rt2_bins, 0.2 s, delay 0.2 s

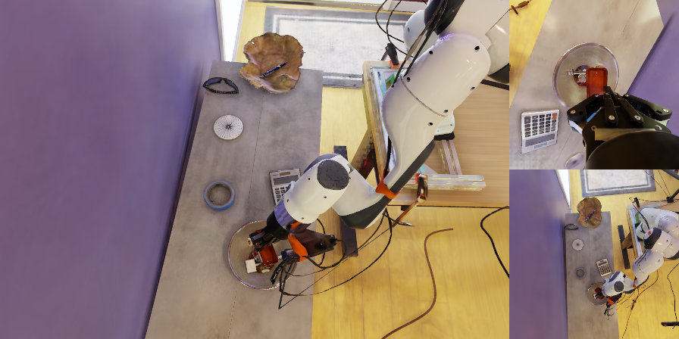R 490 483 135, 40 19 -90, 81 39 44, 3. Camera 502 736 1058, 1 -46 -89, -100 -3 1

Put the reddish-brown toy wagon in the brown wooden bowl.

0 128 128 129 128 128 128 255
